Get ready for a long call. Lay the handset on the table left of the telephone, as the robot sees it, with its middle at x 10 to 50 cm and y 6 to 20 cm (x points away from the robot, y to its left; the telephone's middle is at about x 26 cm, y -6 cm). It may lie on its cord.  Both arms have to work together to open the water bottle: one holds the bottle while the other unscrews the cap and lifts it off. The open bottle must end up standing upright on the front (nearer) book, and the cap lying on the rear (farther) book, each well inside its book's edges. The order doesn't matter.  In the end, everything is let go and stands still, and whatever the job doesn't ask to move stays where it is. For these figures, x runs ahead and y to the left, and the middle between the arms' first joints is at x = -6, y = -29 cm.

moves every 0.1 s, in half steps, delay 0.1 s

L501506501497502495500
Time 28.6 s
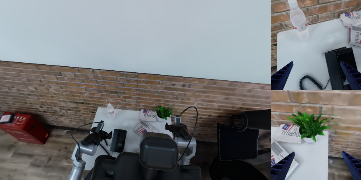C549 R584762383499556583600498503104e581759277 L444765369527560576594502465103e415737255

L504512501492504491500
L504522504485508481494
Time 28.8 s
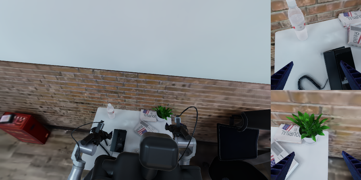C549 R584762383499556583600498503104e581759277 L444766369529560574593499464103e414736256

L506532505477514472494
L500540508473514468492
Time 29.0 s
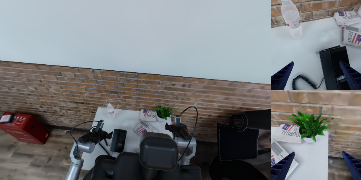C549 R584762383499556583600498503104e581759277 L446769369538562568591488460100e411735259

L503542508473514465495
L507544507471514463493
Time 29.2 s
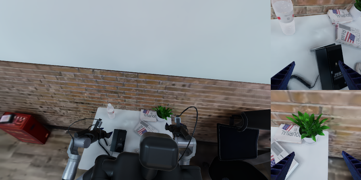C549 R584762383499556583600498503104e581759277 L447773370550563559586473457095e408734265

L509546508470516462495
L509542511471516463493
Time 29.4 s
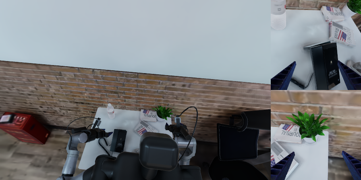C549 R584762383499556583600498503104e581759277 L448777370562561549578456455090e407735272

L506540511473512465495
L509534511474512469495
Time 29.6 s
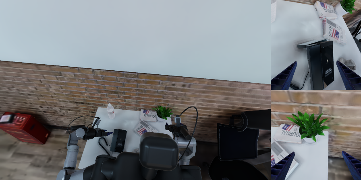C549 R584762383499556583600498503104e581759277 L449781371573556539569442456086e407736281

L510532509477512472500
L512528511479510473500
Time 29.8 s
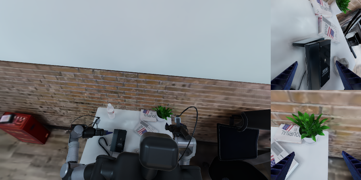C549 R584762383499556583600498503104e581759277 L450785371580551530559431459083e409737290

L512528511479508476500
L508518509486506482500
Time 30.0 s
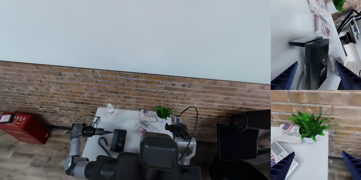C549 R584762383499556583600498503104e581759277 L451788372586545523551423462083e412737299

L506510508491504486500
L504504504495502493500
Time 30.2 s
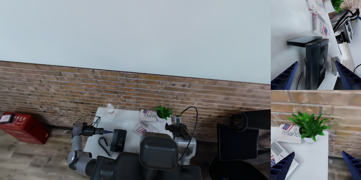C549 R584762383499556583600498503104e581759277 L452790373589541520546419464083e414736307

hold
hold
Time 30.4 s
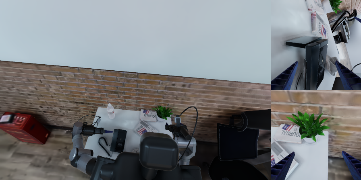C549 R584762383499556583600498503104e581759277 L452790373590540519544417465083e416736310

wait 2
L516506501
L531512504
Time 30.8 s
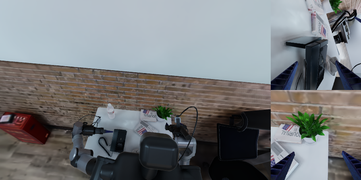C549 R584762383499556583600498503104e581759277 L453790373590540519544417465083e416736310

L541516505
L541516505
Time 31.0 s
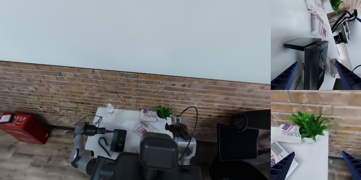C549 R584762383499556583600498503104e581759277 L456791374590540519544417465083e417738309

L534512504
L527510503
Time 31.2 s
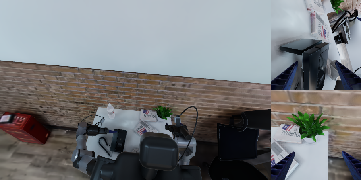C549 R584762383499556583600498503104e581759277 L460793375590540519544417465083e418739308

L520506502
L514506499
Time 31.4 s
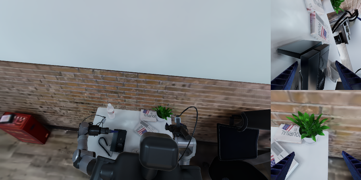C549 R584762383499556583600498503104e581759277 L463793375590540519544417465083e419740308

L506504500500498500460
L501502499500498500460
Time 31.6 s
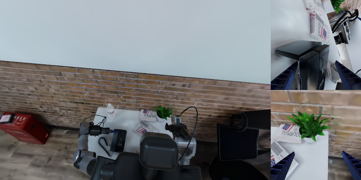C549 R584762383499556583600498503104e581759277 L464794375590540519544417465076e420741308

L499500499500500500460
L500498500500500500460
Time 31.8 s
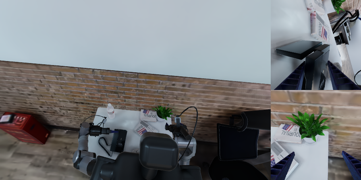C549 R584762383499556583600498503104e581759277 L464794375590540519544417465043e420741307

L500498500500500500463
L501498499500502500477
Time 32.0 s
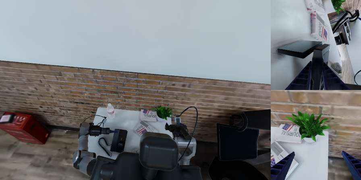C549 R584762383499556583600498503104e581759277 L464794375590540520545417465022e419741307

L501498499500502500480
L500498500500500500480
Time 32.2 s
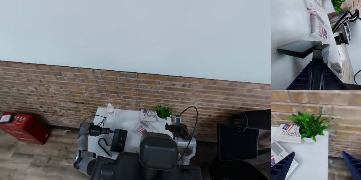C549 R584762383499556583600498503104e581759277 L464794375590540519544417465021e419741307

L500500500500500500480
L499492499
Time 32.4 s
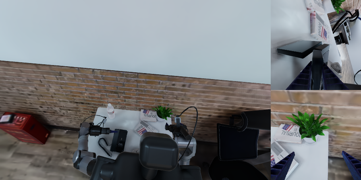C549 R584762383499556583600498503104e581759277 L464794375590540519544417465021e419741307

L496484499
L490472496
